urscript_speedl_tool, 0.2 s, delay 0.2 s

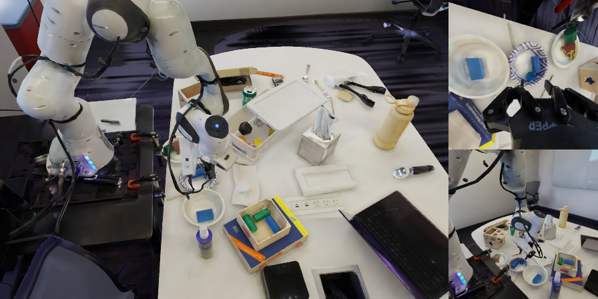R -64 983 705, -14 96 25, -15 -27 95, 56. Camera 1087, 0 78 63, 100 0 0

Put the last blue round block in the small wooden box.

speedl(in_tool([-0.002, 0.000, -0.002, 0.01, 0.00, 0.00]), a=5)
rq_move(92)
